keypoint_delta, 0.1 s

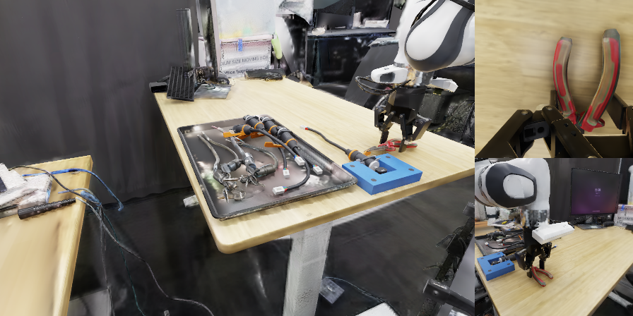R 420 331 659, 0 100 0, 46 0 -89, 54. Camera 346, -1 48 88, 100 3 0

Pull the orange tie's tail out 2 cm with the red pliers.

R519501507518500464481500535
